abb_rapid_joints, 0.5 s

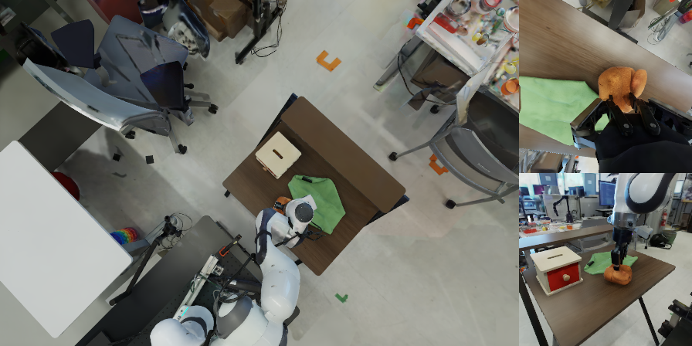R joints -18 46 24 -108 -22 147 -9, 606 91 57, -4 9 -100, -47 88 10, 40. Camera 511 167 1517, 8 9 -99, 73 -68 0
MoveAbsJ [-17.6,45.9,24.3,-107.8,-22.4,147.3,-8.6], vmax, fine, tool0;
g_MoveTo 39.7;

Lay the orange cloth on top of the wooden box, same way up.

MoveAbsJ [-18.4,43.4,25.5,-108.4,-21.1,144.9,-8.7], vmax, fine, tool0;
g_MoveTo 0.0;
